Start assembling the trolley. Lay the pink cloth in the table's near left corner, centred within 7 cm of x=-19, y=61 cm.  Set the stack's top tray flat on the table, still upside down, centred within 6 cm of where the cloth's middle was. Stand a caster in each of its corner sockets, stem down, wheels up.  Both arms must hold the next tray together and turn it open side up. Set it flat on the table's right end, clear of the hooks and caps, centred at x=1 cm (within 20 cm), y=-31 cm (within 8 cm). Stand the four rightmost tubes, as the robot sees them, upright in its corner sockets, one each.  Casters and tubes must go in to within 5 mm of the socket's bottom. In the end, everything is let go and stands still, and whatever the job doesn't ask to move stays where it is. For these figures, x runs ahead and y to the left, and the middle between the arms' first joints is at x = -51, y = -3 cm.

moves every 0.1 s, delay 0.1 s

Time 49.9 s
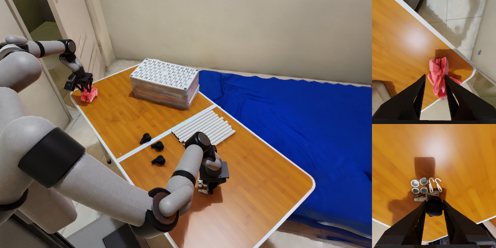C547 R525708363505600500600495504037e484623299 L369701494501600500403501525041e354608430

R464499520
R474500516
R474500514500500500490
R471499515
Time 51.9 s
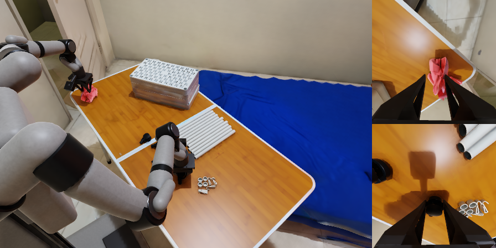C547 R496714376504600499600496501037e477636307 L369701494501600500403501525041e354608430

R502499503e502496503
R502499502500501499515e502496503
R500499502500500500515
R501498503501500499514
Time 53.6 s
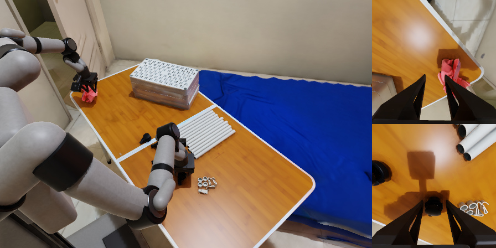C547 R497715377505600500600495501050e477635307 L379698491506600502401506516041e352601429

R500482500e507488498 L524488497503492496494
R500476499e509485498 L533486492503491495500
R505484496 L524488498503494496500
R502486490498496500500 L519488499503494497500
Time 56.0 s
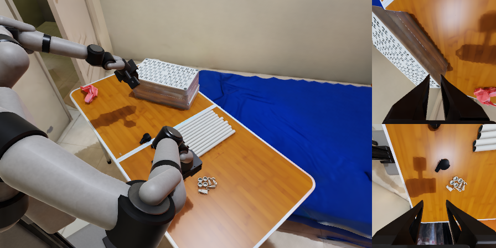C547 R499685354500600502581498559050e483588283 L441675480530588537419544460022e354592428

R502490483498489501500 L528494494502491496494
R503488476498488501500 L538493491503491494500
R506491483498494499500 L529495490502496495500
R503496490 L527495492502495496500
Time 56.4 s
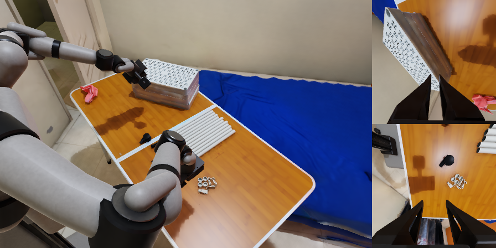C547 R500681349500600502573499569050e481582279 L452673478530585542427549453016e360598430

R499500496 L529494495503491495500
R499502496 L540492491503490493500
R499502496 L527496491501495496500
R499502496 L525497493502495496494
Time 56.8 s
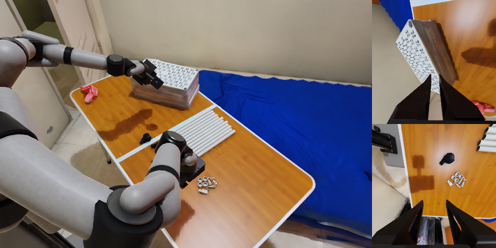C547 R501681348500600501572499569050e480581278 L464670475531581549436556447016e368605431

R499501497 L528497495503491496494
L539496489502490494500
L529497488501496496500
L526496492502495496500
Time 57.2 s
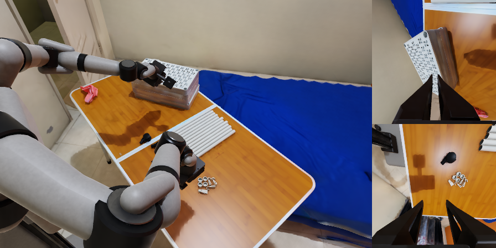C547 R501681348500600500572500570050e480581278 L476668473531577555447562443010e381612429

L527497496503491496500
L539497489503490494500
L530497487502495495500
L529496489502495495500
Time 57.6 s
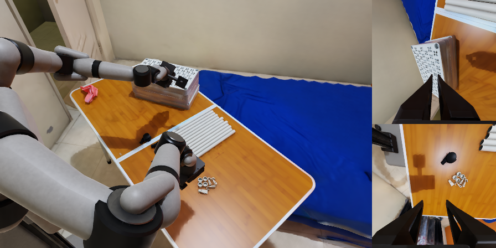C547 R500681348500600500572500570050e480581278 L485667472528574561457566439010e392616426

L528496496504491495500
L536496492504491494500
L531493490503495495500
L524493493502496496490
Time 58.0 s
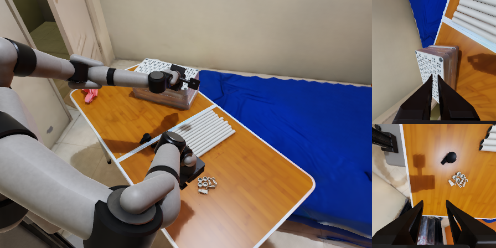C547 R500681348500600500572500570050e480581278 L496667469525571566467570437010e405620420

L518495498503495496490
L517496498503494496500
L517497494502496497500
L514497495501497498500
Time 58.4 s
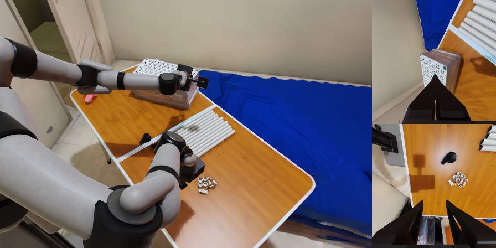C547 R501681348500600500572500570050e480581278 L503666468524568570475574437000e414621414

L511497498502498498500
L509496499502498498500
L508497498
L507498498501499499500
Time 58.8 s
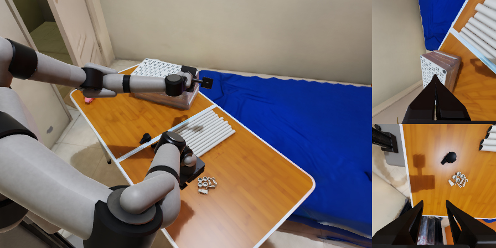C547 R501681348500600500572500570050e480581278 L506666467523567571479574437000e419621410

L507496500502498498500
L507496500502498498500
L507497498
L504498498
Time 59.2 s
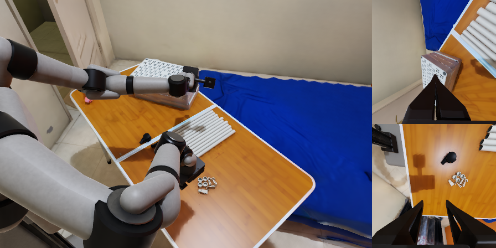C547 R501681348500600500572500570050e480581278 L508666467522566572481575437000e422621407

L502496500
L501496502
L501496502
L502496501
L501496502
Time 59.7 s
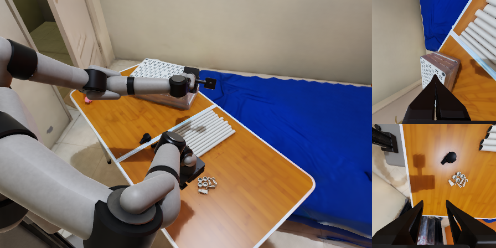C547 R501681348500600500572500570050e480581278 L509666467522566572481575437000e423621407

L501497501
hold
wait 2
L499513506
L499527513
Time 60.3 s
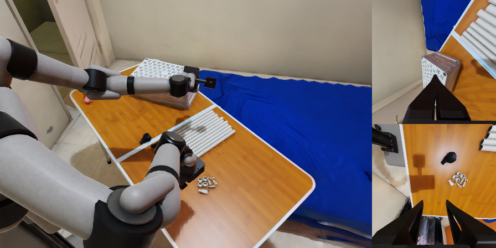C547 R501681348500600500572500570050e480581278 L509665468523565573482576438000e423621406

L496537515498499501500
L494535505496500503500
L497529504497500501500
L500529509
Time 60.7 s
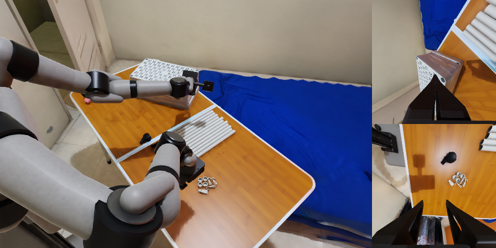C547 R501681348500600500572500570050e480581278 L508676474521566572482575437000e426622403

L498532511498500500500
L500526500498501502500
L507514490497502501500
L498513490496501501500
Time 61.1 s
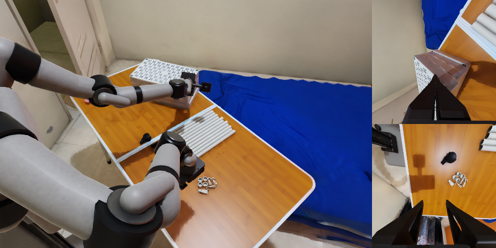C547 R501681348500600500572500570050e480581278 L506682480521564574482577438000e431623398

L488503506499498500500
L482506506500499501500e470526520
L482497505e458549518
L483504492e455553513
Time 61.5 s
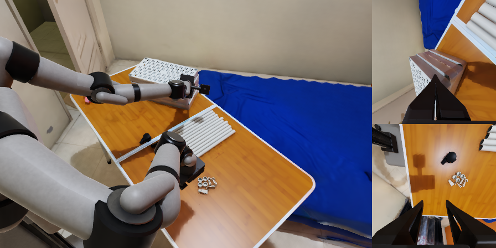C547 R501681348500600500572500570050e480581278 L505681480523565573483576438000e428623401

L471526488496499503500
L469523495496498504500
L477509496
L479507494
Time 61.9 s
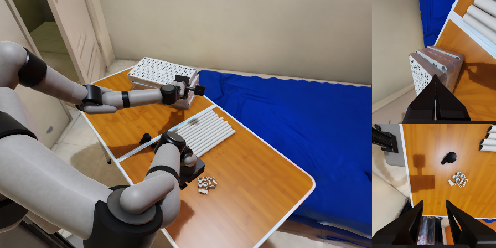C547 R501681348500600500572500570050e480581278 L498683478522565573482576438000e415637405

L478509493
L479510493
L480509493
L480508494
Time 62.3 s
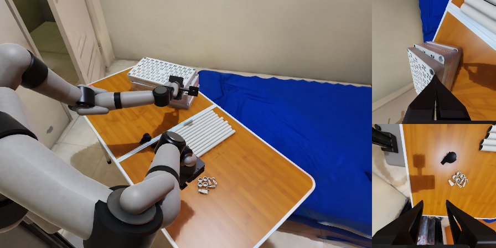C547 R501681348500600500572500570050e480581278 L491683476522565573482576438000e406641408

L480508493
L479508494
L480508493
L480508494
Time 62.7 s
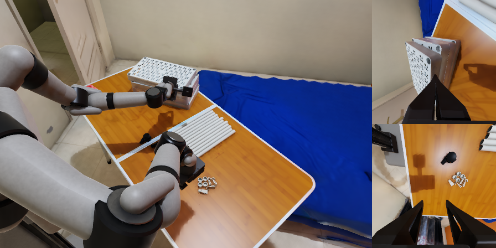C547 R501681348500600500572500570050e480581278 L485683475522565573482576438000e399643411

L487509488498500501514
L492509483498500501509
L497508482503494501522
L497507485509488500514
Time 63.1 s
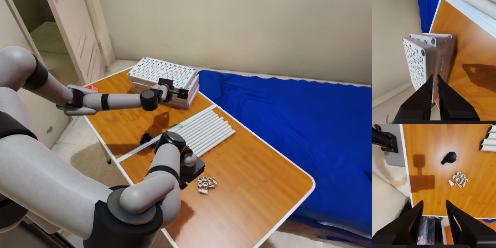C547 R501681348500600500572500570050e480581278 L480684472521565574483576438012e396645410

L498506487512486499523
L498507487511487499515
L494507491510486499521
L493505493510486499514
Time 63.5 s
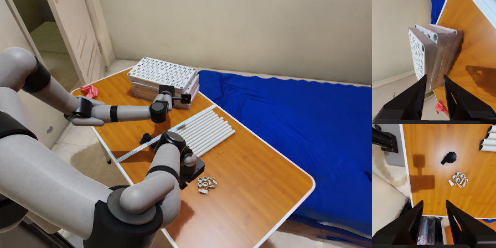C547 R501681348500600500572500570050e480581278 L479684469504548588496588452042e406649399

L497506491506491499508
L498507490506491499515e523505466
L495505493509489500515e531500461
L498508490505491500508
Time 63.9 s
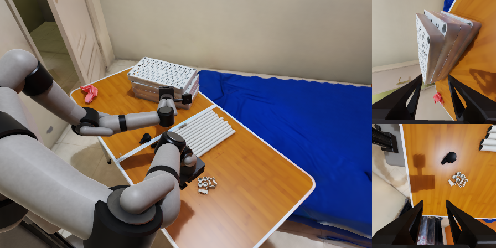C547 R501681348500600500572500570050e480581278 L476683469492536593503593464059e414651390

L505508488
L504503495
L498504499
L498503499
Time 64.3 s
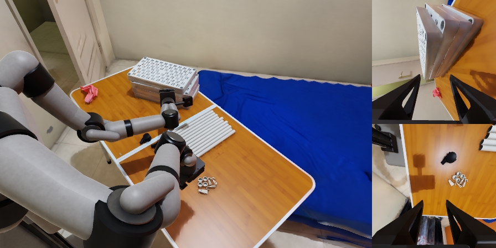C547 R501681348500600500572500570050e480581278 L476685467487534593505594467063e420650383

L500503499
hold
hold
hold
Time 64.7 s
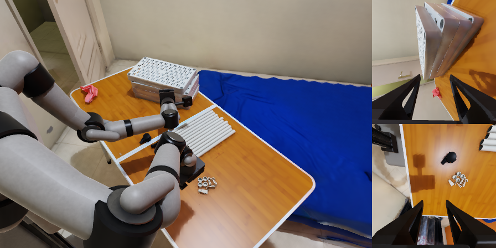C547 R501681348500600500572500570050e480581278 L476686467487534593505594466063e419650384

hold
L514500507495506500484
L527500514489511500484
L522496513492509501492
L523491515494509500485
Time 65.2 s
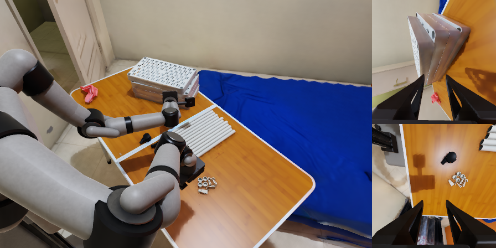C547 R501681348500600500572500570050e480581278 L481687469494543590502590457046e420648387

L530498514489512501485
L520501511491509502492
L521494514493509501485
L530497514489512500484
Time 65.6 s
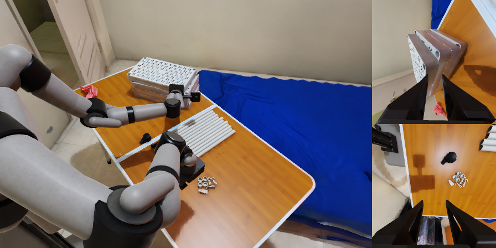C547 R501681348500600500572500570050e480581278 L491687474506553584494585447027e422642393

L521498511492509500491
L515494514493507500487
L518497516490510501487
L501503512492507502500
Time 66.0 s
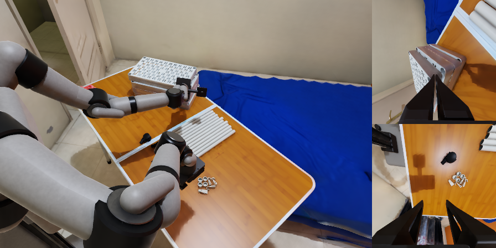C547 R501681348500600500572500570050e480581278 L500686479517563575486577438001e424636398

L489493508
L483497500
L474513495498499502500
L474514494498498503500
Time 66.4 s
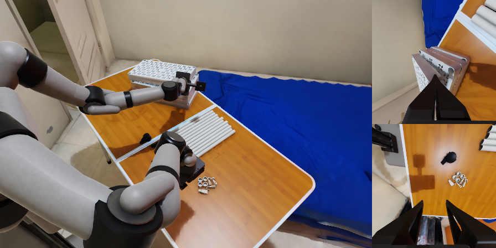C547 R501681348500600500572500570050e480581278 L499682481522565573484576437000e418637402

L478507494
L482503494
L482502494
L480503496
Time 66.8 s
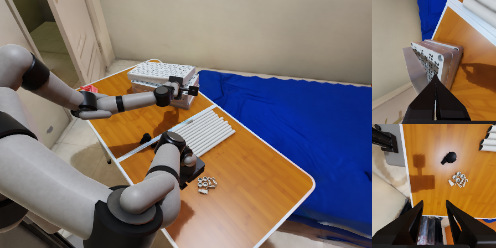C547 R501681348500600500572500570050e480581278 L491685479520566572483575436000e409644404

L480505495
L479507495
L480504496
L480503497
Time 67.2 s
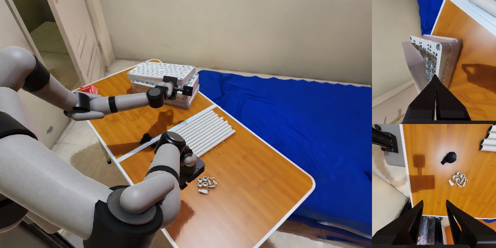C547 R501681348500600500572500570050e480581278 L484685477520567572483575436000e401647407

L480503496
L484504492499500501514
L489504489499500501507
L495504486504496501520
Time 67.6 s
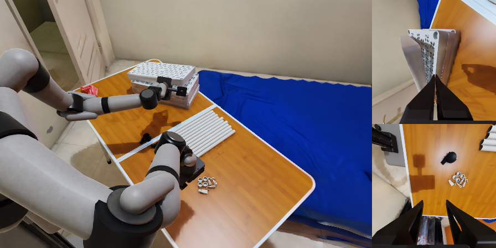C547 R501681348500600500572500570050e480581278 L478685476520567572484575435005e395649408

L498503487509491500513
L502504488507494500510
L500504490507492500516
L494501496512488500515
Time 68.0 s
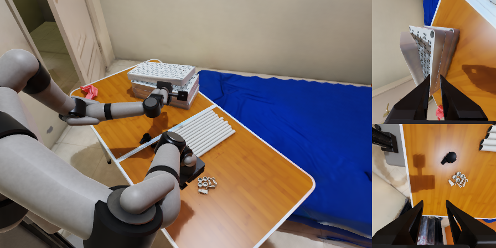C547 R501681348500600500572500570050e480581278 L477685472512558581490582443027e399651403

L498503495508492500509
L498503494507492499515
L494500498510489499515
L495503495507491500509
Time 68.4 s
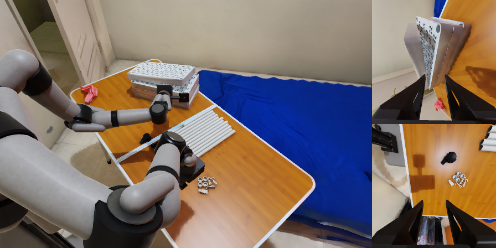C547 R501681348500600500572500570050e480581278 L476684472503547588498588453045e405652396

L497505491507491500515e524503469
L494500496511488499515e531499464
L498505493507491499508
L506506489
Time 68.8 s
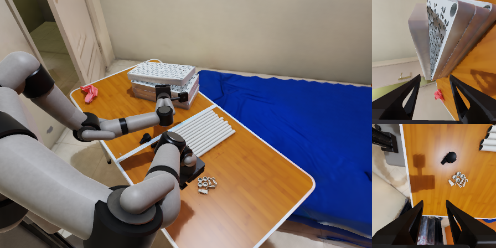C547 R501681348500600500572500570050e480581278 L472684472488534593505594466063e415653386

L504501495
hold
hold
hold
L507500487497507500464
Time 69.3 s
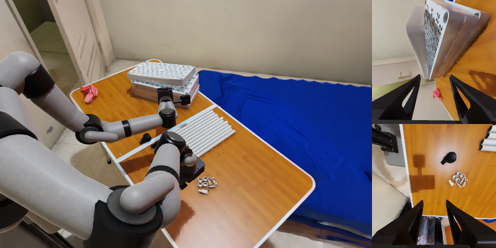C547 R501681348500600500572500570050e480581278 L474685469488534593505594466063e417652383

L516500474494513500464
L525502484495511501460
L528503504497506501480
L532500512498505500494
